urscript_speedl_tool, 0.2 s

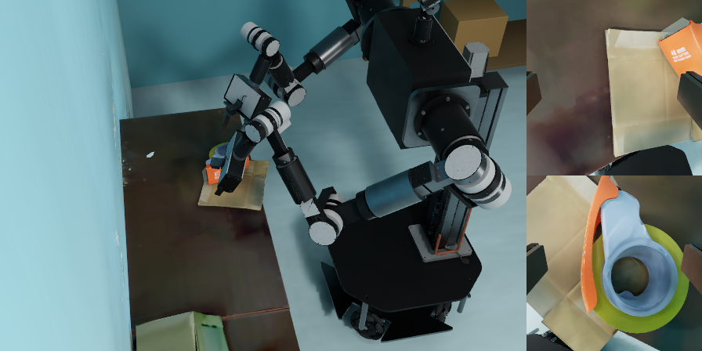R -97 1357 1603, -41 86 -29, -59 0 81, 74. L -117 1347 1389, -33 88 33, 18 -29 94, 74. Base. Camera 1516, 0 69 72, 100 0 0

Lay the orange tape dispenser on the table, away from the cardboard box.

speedl(in_tool([0.000, 0.000, 0.000, 0.00, 0.00, 0.00]), a=5) # right
rq_move(0) # right
speedl(in_tool([0.000, 0.000, 0.000, 0.00, 0.00, 0.00]), a=5) # left
rq_move(0) # left
set_base([0.005, 0.000, 0.00])
